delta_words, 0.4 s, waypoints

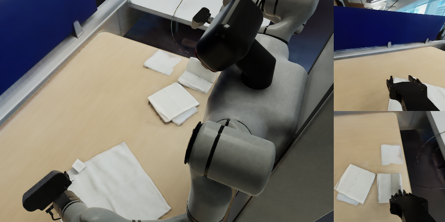R 169 793 875, -18 98 11, 50 0 86, 9. L -337 743 294, -61 57 55, 67 -1 74, 64. Camera 878, 0 80 60, 100 0 0

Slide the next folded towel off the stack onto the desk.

R right 29 down 53 away 43 cw 1 close 9
